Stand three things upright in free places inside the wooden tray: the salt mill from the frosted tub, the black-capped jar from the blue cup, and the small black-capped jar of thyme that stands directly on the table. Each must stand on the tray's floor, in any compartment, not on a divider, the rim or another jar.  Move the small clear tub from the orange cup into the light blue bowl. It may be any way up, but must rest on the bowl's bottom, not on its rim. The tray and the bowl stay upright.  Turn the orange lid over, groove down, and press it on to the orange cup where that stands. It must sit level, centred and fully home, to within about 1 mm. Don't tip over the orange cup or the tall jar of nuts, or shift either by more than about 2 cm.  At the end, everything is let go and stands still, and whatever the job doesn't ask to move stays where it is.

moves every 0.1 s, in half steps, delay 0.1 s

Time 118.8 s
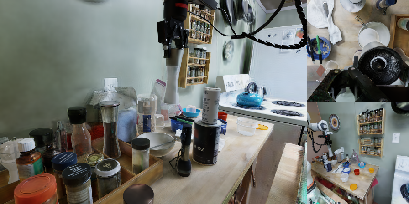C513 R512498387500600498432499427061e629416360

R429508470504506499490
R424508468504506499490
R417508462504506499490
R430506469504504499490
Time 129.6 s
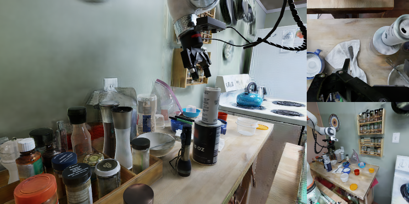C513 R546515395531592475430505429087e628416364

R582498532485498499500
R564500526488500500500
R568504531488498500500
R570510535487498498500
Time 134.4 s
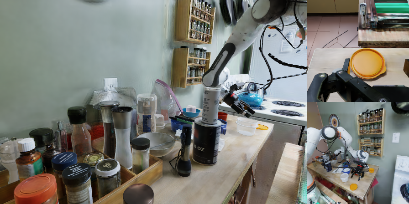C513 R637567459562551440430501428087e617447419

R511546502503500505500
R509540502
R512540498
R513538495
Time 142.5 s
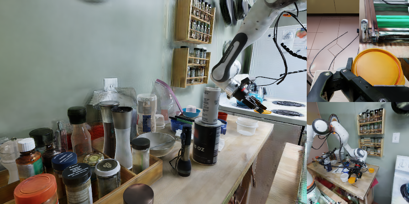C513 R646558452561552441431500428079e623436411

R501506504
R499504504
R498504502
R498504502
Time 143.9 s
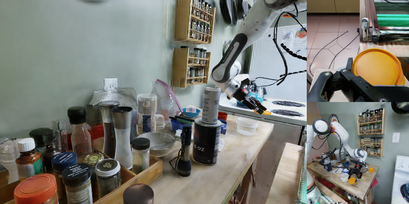C513 R647559452561553441429503429079e623437411

R498500500577568425490
R495502497587576417490
R493504495591582414490
R491504494593584414490
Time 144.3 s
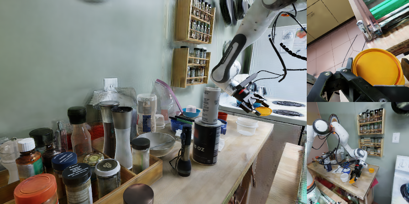C513 R648558453563552442424556468079e620437410

R493504493594586411490
R493504493594586411490e458508486
R493504493594586411490e456508484
R490506492594584411490
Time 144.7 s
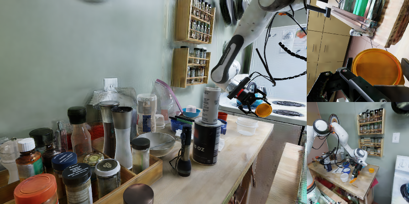C513 R648558453562552442457585530079e616438409

R490506492594584411490
R492506491594584411490
R494506491595586413490
R496506489595586413490
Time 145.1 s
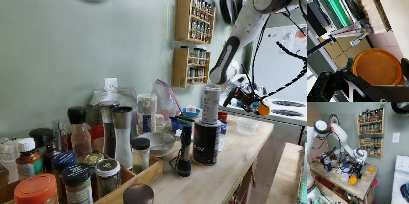C513 R647558454563552442516564575079e610439407

R496506489595586413490
R495506487593584414490e444520477
R493510504565560440490e447530488
R490512520538536466490
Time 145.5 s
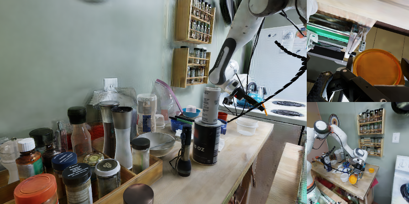C513 R647557454562553442563510577079e604442405

R485516548517520484490
R482518571509512494490
R481516577504510497490
R481522575500510498490
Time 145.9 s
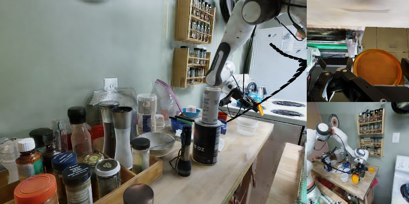C513 R645559463563554445566499575079e599447407

R480530571496510501490
R481528547494510501490
R487542525493508504490e490564541
R489550506493508504490
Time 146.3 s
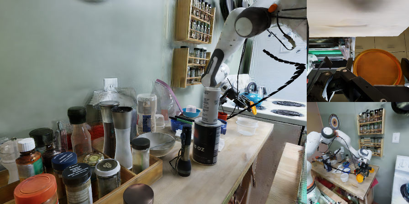C513 R644562473564554445567496574079e597456413

R489544496493506504490
R491542494493506504490
R493538493495506505490
R491536494495506507490
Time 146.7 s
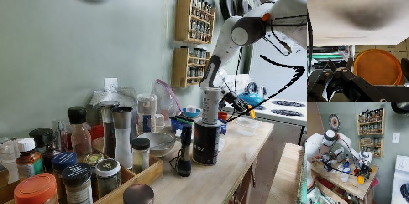C513 R644568473564552444568497574079e595461415

R491534496495506507490
R491532496498506509490
R491526498498506509490
R491526496498506509490
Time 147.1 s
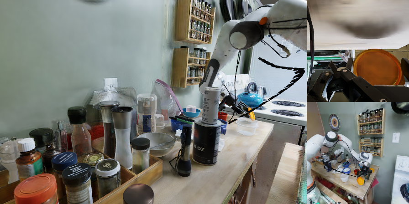C513 R644571473564551443568497574079e595464416

R491528496498506509490
R491532496498506509490
R493528495498506509490
R493522495498506509490
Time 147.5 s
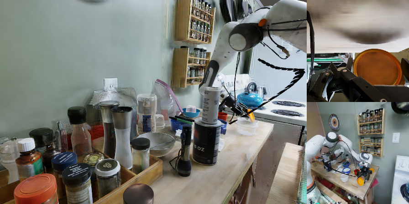C513 R644573473564551443568497574079e595465417

R493518495498506509490
R491514496498506509490
R491514494498506509490
R493510495499506506490
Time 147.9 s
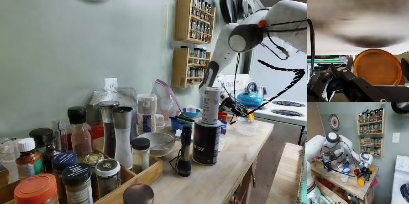C513 R643575473563552442568498573079e595466417

R495508495499504504490
R493508495
R493508495
R493508495
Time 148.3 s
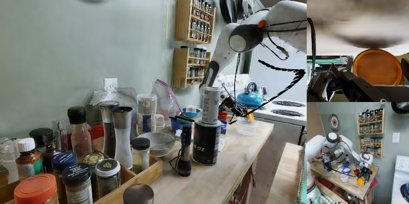C513 R643575473562552442569499572079e595466418

R493508495
R493508495499502504514
R493508495499502504509
R493508495499502504509
R495506497
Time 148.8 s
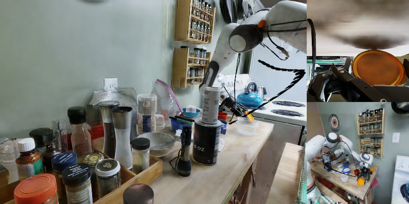C513 R643576473561553441569500572087e596466418

R500500498
hold
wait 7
R502496498505500503500
R504496497507500507500
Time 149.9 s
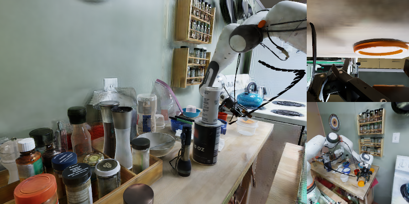C513 R643576473561553441569501572087e596465418

R508496490518500517500
R511494482524502526500
R514490471529502533500
R513486463532502538500
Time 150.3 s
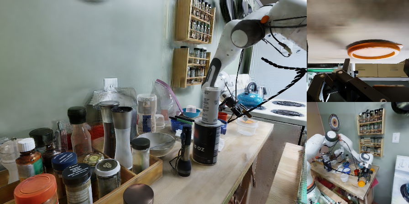C513 R644577475556565448569499573087e599458416

R510486457535502540500
R507486452535502542500
R506488450535502542500
R504490450535502544500e570392424
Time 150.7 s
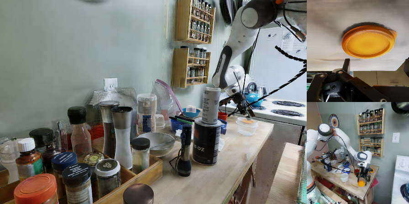C513 R647576474542582462569498572087e605444409

R505490452535502544500e577400425
R505490454535500544500
R503490456535500544500
R502488459535500544500
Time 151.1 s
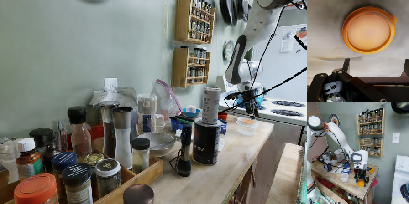C513 R649576471524595479569498572087e615432401

R499490465535500542500
R498490472533502540500
R489496484524500530500
R482498493514500520500
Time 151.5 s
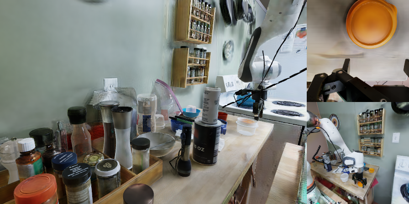C513 R650576469508600494570499572087e625426396

R478502500509500513500
R477506507506500509500
R483510506503500505500
R489512506
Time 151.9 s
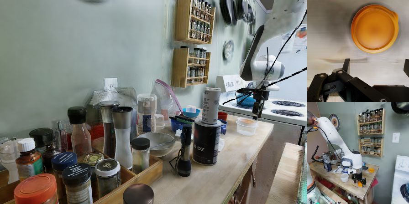C513 R647576469500600499570500572087e628424395

R495512507
R499510506
R503510505
R507508505
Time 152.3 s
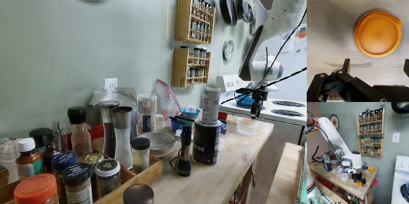C513 R645576469499600500570501572087e628424395

R507508505
R509508504
R507508505
R507508505
R505508505
R503506504
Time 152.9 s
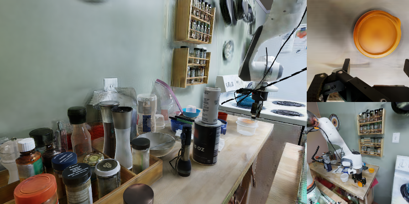C513 R646577470499600500570501572087e628425396

R500504502
hold
hold
hold
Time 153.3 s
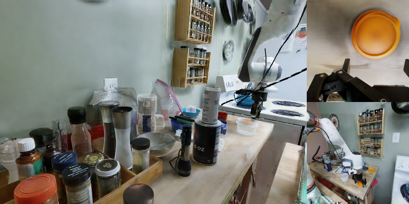C513 R646578470500600499570500572087e627425397

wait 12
R496506501
R491514506
R484524513
R483532518
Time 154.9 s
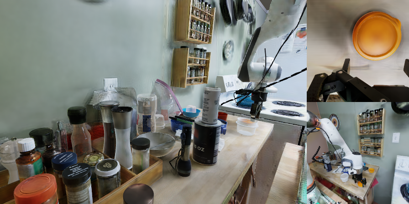C513 R644578470498600500570501571087e627426397

R489532518
R492528522
R495524524501498494500
R495518524
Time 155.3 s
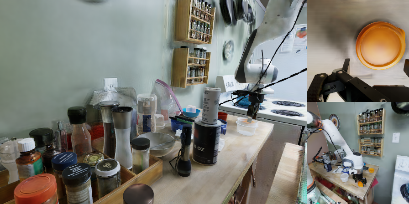C513 R642580472498600500570502572087e625427399

R492516522
R497516517
R495516515
R495516515
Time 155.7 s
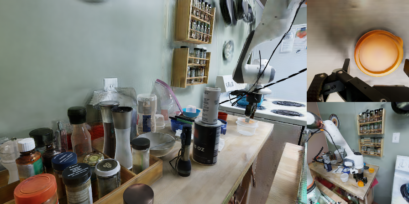C513 R640580475498600501569501572087e624428400

R491516518
R495516513
R496516509
R499516504497504496500
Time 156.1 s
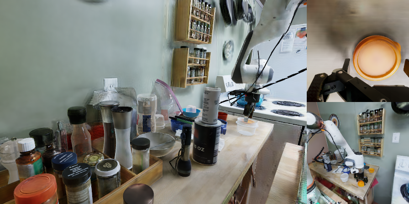C513 R639580476498600501568500573087e623429401

R501514504497504496500
R500514502497504496500
R500514502497504496500
R500514502
R498510500
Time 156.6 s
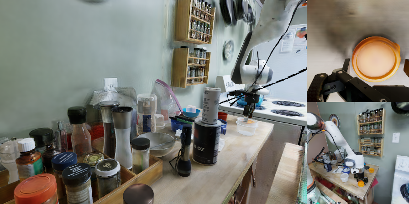C513 R639581477499600501569500572087e623430402

R498506500
hold
hold
R498496498
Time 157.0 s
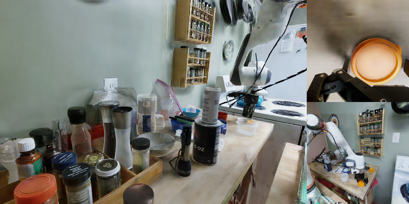C513 R639583477500600500570500572087e622431403

R500496498
R500496498
R500496498
R500496498
R502496498
R502496498
R502496498
R502496498
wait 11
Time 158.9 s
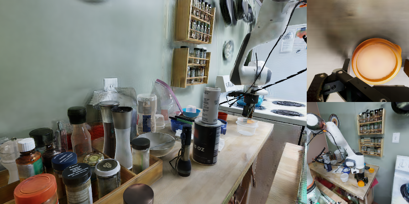C513 R639582477500600500570500571087e622430402

hold
hold
R500500502500498500467
R500500502500498500467
R500500502500498498470
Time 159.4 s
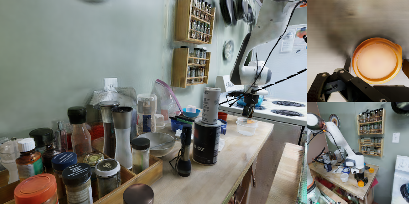C513 R639582477499600500570500571078e622430402

R500502502500498498477
R500502500500500500477
R500502500500500500477
hold
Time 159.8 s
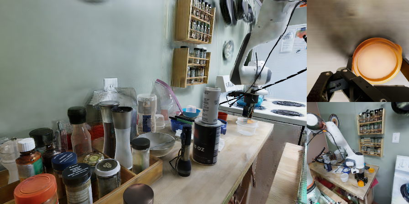C513 R639582476500600500569500572078e622430402

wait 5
R500494502
R501486504
R496476509500492500490
R489466515500486500490
R476460523500476500490
R468456533500468502490
R462462542500460502490
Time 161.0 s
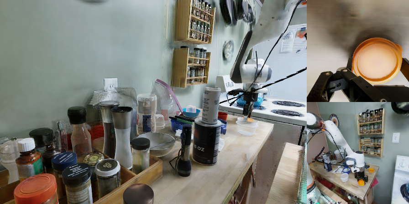C513 R638579478501600500564499577078e623429401

R461470549498452502490
R460478553498448500490
R456484556498446500490
R457490560498444500490
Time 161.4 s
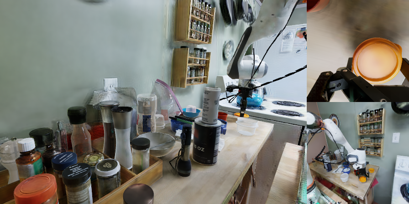C513 R631573484500600501541500591078e623428400

R459496561498444498490
R464500562498444498490
R464502564497444496490
R464504564497444496490
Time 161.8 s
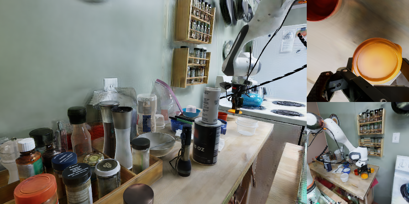C513 R625570491499600501514499599078e622429401

R462506565497442496490
R462506563498442498490
R462506563498444498490
R462506563498444498490e475540540
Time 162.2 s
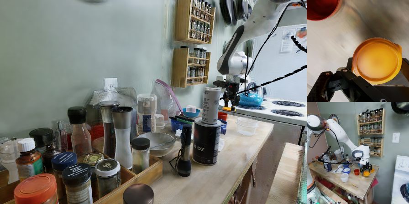C513 R619569499499600501485499599078e621432404

R460506563497444496490e475542540
R458508564497442496490
R454508564497442496490
R454510563497442496490
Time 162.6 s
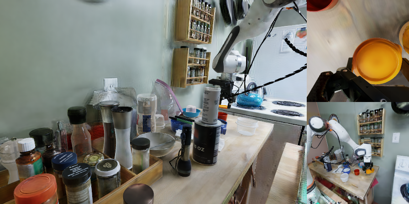C513 R613567506499600501458499591078e619435408

R456510564496444499490
R458510564496444499490
R460510563496446499490
R469514549498460498490
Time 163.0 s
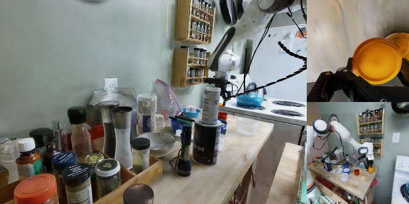C513 R607565514499600501435499576078e618439411

R470516545498464498490
R473518538498466498490
R473516536496468499490
R478516531496474499490
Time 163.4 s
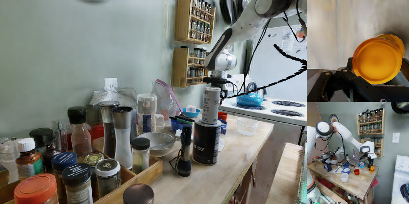C513 R604564518500600501423499564078e617441414

R481516528496478499490
R481518526498480498490
R480518524498480498490
R480518522498482498490
